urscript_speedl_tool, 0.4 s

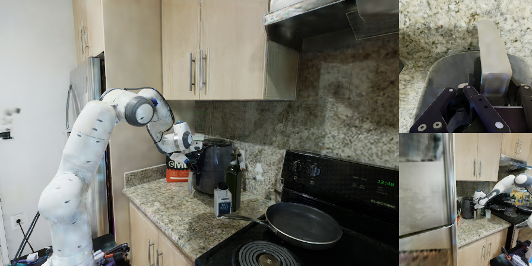R -16 433 1160, 27 94 21, -63 1 78, 49. Camera 569, 0 15 99, 100 -1 0

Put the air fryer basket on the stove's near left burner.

speedl(in_tool([0.010, 0.002, -0.006, 0.00, 0.00, -0.01]), a=5)
rq_move(255)
